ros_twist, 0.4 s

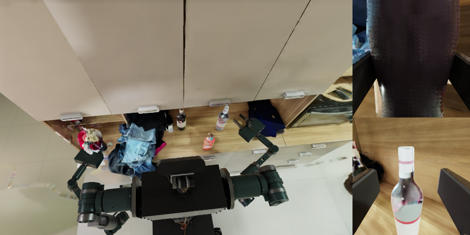R 465 -429 268, 82 57 -1, 57 -82 1, 56. L 411 512 190, 90 -36 -25, 37 93 -1, 64. Camera -135 19 1393, 50 -3 -86, -10 -99 -2

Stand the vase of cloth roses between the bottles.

right_twist: {linear: {x: 0.000, y: 0.000, z: 0.000}, angular: {x: 0.00, y: 0.00, z: 0.00}}
right_gripper: {position: 0.056}
left_twist: {linear: {x: -0.107, y: -0.066, z: 0.176}, angular: {x: 0.02, y: 0.01, z: -0.26}}
left_gripper: {position: 0.024}
